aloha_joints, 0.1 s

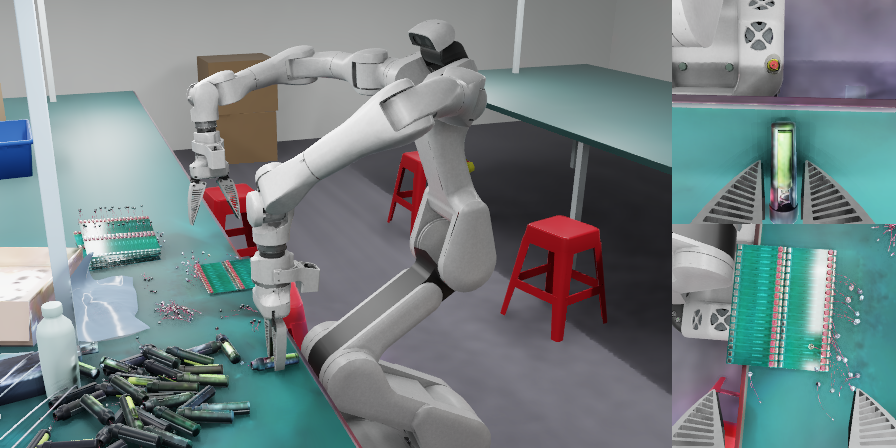R joints 17 -79 -95 -110 9 -25 78, 321 -329 130, -1 14 -99, 100 8 0, 119. L joints -37 49 138 -91 27 -42 -40, 324 277 20, 0 0 -100, -2 100 0, 36. Base. Camera 692 1630 830, -33 -88 -34, -94 35 0
[-0.643, 0.856, 2.404, -1.596, 0.466, -0.739, -0.698, 0.30, 0.297, -1.378, -1.651, -1.922, 0.161, -0.436, 1.366, 0.99, 0.000, 0.000, 0.000]

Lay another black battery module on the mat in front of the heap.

[-0.665, 0.864, 2.405, -1.607, 0.436, -0.741, -0.727, 0.31, 0.297, -1.378, -1.651, -1.922, 0.160, -0.436, 1.366, 0.99, 0.000, 0.000, 0.000]
